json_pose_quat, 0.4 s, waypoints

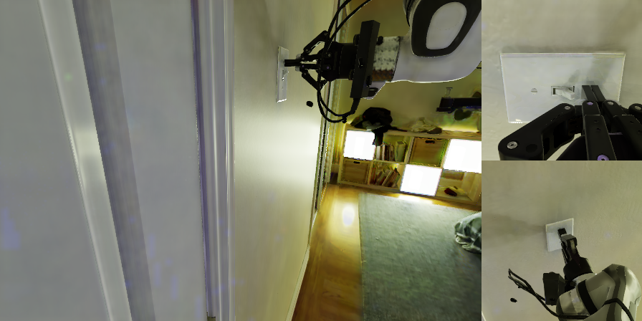R 733 -9 373, 96 29 0, 0 0 100, 0. Camera 411 533 326, 63 -71 -31, -75 -66 0
{"arm": {"position": [0.733, -0.009, 0.373], "rotation": [0.420, 0.421, 0.570, 0.567], "gripper": 0.000}}

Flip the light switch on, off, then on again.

{"arm": {"position": [0.732, -0.009, 0.355], "rotation": [0.416, 0.420, 0.572, 0.569]}}
